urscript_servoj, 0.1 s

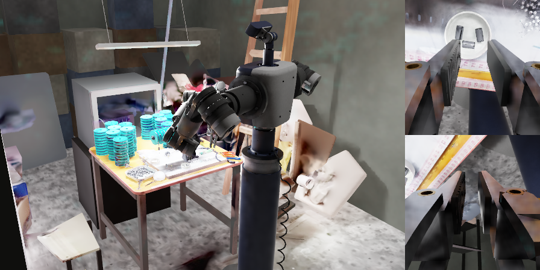R joints -65 82 80 -106 56 125 110, 354 -123 109, -20 50 -84, -93 -36 0, 12. L joints -131 -112 156 -73 -31 107 -63, 440 -13 53, 0 0 -100, -20 -98 0, 24. Camera -710 1447 860, 55 -76 -34, -81 -58 0
servoj([-1.1284, 1.4275, 1.3923, -1.8541, 0.9832, 2.1814, 1.9180]) # right
rq_move(215) # right
servoj([-2.2898, -1.9467, 2.7265, -1.2741, -0.5423, 1.8628, -1.1037]) # left
rq_move(172) # left

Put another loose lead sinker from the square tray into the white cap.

rq_move(211) # right
servoj([-2.2888, -1.8684, 2.6865, -1.3706, -0.5551, 1.9112, -1.0244]) # left
rq_move(166) # left
